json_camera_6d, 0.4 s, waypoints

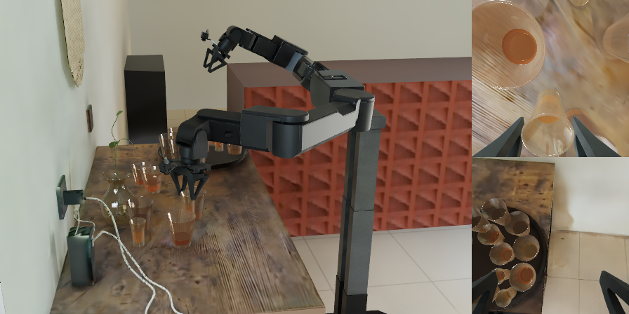R -111 -361 2241, -62 77 12, -23 -33 91, 98. L -133 102 1535, -10 97 23, -76 -23 61, 45. Camera 737, 0 -94 -34
{"right": {"position": [-0.111, -0.361, 2.241], "rotation": [-0.746, -0.543, -0.386, -0.231, -0.333, 0.914], "gripper": 0.098}, "left": {"position": [-0.133, 0.102, 1.535], "rotation": [-0.646, 0.117, -0.754, -0.757, -0.226, 0.613], "gripper": 0.045}}

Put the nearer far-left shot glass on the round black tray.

{"right": {"position": [-0.111, -0.361, 2.241], "rotation": [-0.746, -0.543, -0.386, -0.231, -0.334, 0.914], "gripper": 0.100}, "left": {"position": [-0.131, 0.002, 1.570], "rotation": [-0.882, -0.014, -0.471, -0.442, -0.324, 0.837], "gripper": 0.034}}
